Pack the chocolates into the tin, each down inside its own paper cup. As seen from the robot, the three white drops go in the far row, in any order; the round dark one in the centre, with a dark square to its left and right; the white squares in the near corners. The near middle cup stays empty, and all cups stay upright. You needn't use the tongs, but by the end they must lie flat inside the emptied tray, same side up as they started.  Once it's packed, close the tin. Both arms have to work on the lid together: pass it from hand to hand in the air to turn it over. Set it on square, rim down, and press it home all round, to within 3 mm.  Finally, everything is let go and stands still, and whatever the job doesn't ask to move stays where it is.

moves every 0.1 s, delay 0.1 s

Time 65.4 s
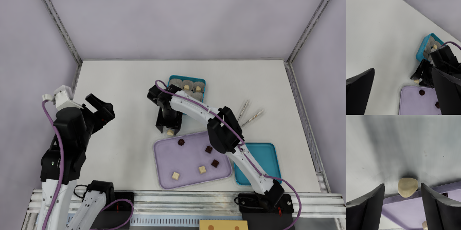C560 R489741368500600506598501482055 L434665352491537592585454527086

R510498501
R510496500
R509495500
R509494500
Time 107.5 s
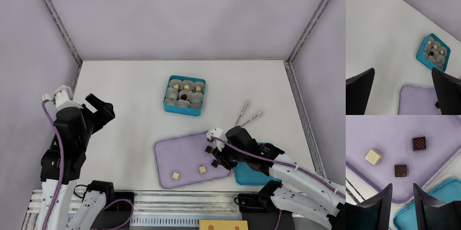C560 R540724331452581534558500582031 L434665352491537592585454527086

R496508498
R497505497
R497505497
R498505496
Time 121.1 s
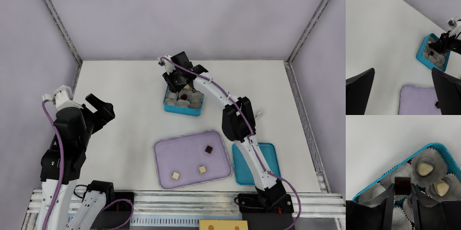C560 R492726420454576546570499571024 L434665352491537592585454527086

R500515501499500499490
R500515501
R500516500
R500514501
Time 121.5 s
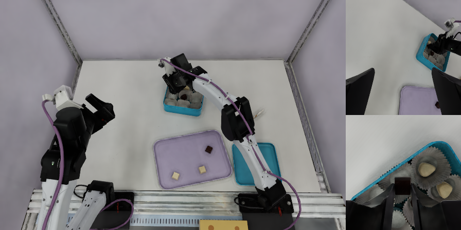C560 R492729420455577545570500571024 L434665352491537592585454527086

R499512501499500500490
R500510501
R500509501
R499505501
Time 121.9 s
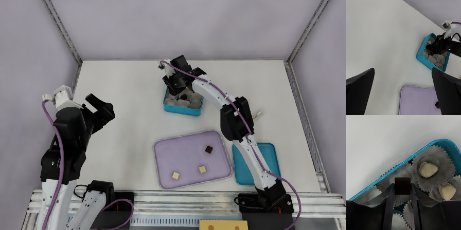C560 R492732420455578544570500571024 L434665352491537592585454527086

hold
R499499501
R499499501
R499499501
R499499501
R499499501
R499499501
hold
R499499501
R499499501
R499499501
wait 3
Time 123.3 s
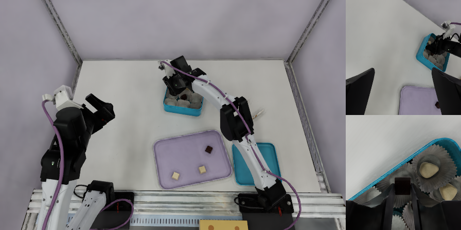C560 R492733420455578544571500571024 L434665352491537592585454527086

hold
hold
hold
hold
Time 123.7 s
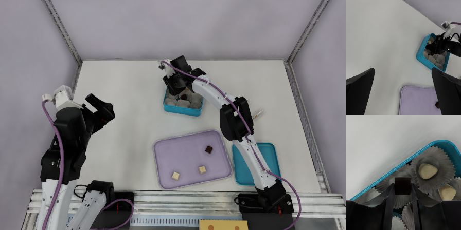C560 R492733420455577545571500571024 L434665352491537592585454527086

hold
hold
hold
hold
R500499500500500500514
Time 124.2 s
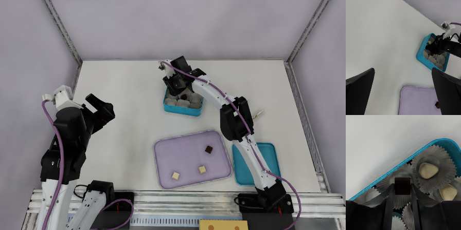C560 R492733420455578545571500571024 L434665352491537592585454527086

R500499500500500500505
hold
R500499500500500500495
hold
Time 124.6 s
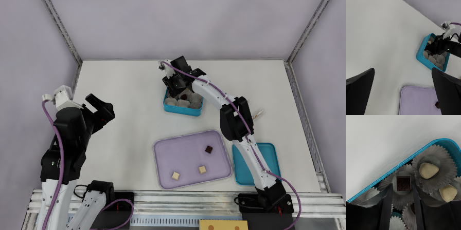C560 R492733420455578545571500571029 L434665352491537592585454527086

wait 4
R500489500501500500500
R501479500502500501500
R502459499504500502500
R503439499506499504500
R509426490506498504500
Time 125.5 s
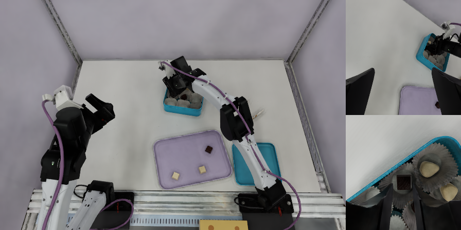C560 R493733419456578544571500571029 L434665352491537592585454527086

R513418482507497504500
R518435471504496501500
R521463460500494498500
R522490455496493495500
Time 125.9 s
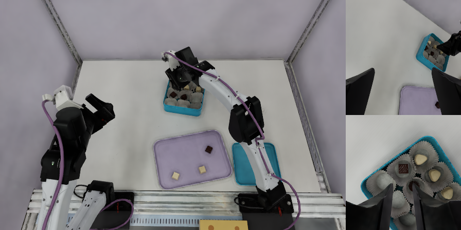C560 R497713415454575548571499570029 L434665352491537592585454527086

R517505464495493494500
R515505467496493495500
R515498466497492496500
R519496458497492495500
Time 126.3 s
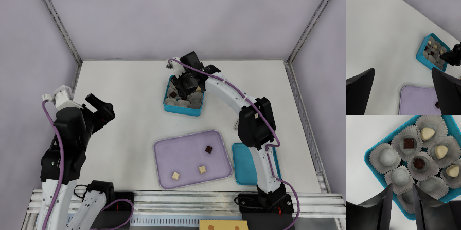C560 R504716404458581541569500572029 L434665352491537592585454527086

R514488467499492497500
R514489466500492498500
R514495463499491498500
R518503455497491496500
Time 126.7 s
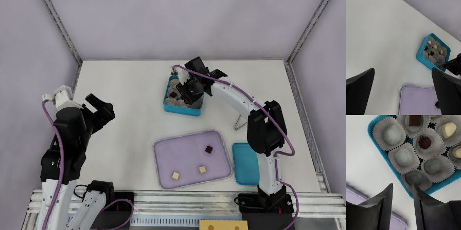C560 R510715394460584536567499575029 L434665352491537592585454527086

R511500465499492498500
R510498466500491498500
R510499464500491498500
R513502457499490498500
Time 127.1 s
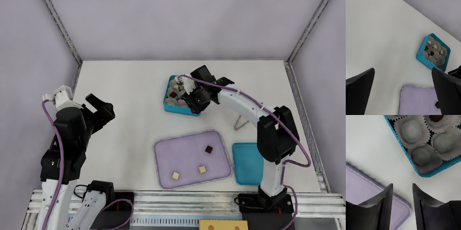C560 R517718383462587532564500577029 L434665352491537592585454527086

R508500465500491499500
R508499465500491499500
R509501465500490498500
R513505457498490497500
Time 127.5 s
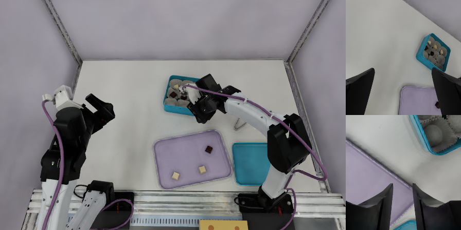C560 R522719372464589528561500579029 L434665352491537592585454527086

R510503464499491498500
R511503464498491498500
R513504461498491497500
R516506458497491496500
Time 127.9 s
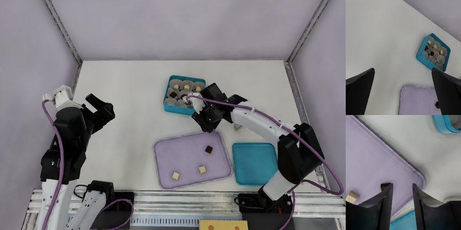C560 R527720363465590526558499582029 L434665352491537592585454527086

R515506458496490496500
R513506464497491496500
R512508469496492496500
R510509472496492496500
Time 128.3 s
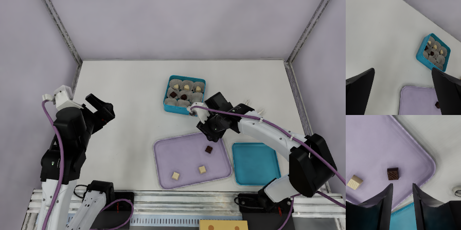C560 R532721353466591523554499584029 L434665352491537592585454527086

R506510479496493497500
R503511483497494497500
R501513486497494498500
R499513488498494498500
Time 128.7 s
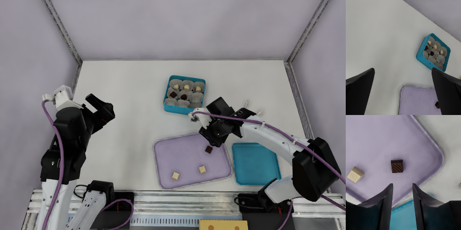C560 R534723349467592520552500585029 L434665352491537592585454527086

R498511491499495499500
R495510495499495499500
R495510497500495499500
R495509498499495499500
